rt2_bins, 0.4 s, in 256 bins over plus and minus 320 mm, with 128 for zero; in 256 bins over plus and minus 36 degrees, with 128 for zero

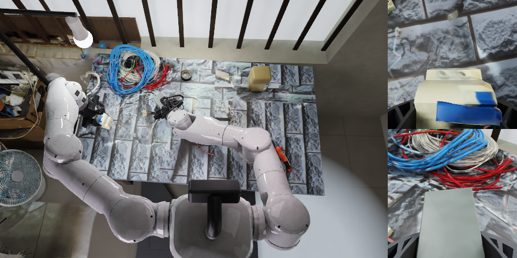R 534 205 69, 66 43 -62, 57 -82 4, 49. L 429 470 112, -6 -25 -97, -97 23 0, 50. Camera -23 48 1292, 34 1 -94, 3 -100 0

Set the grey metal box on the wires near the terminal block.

0 121 139 126 127 135 129 240 128 128 128 128 128 128 235
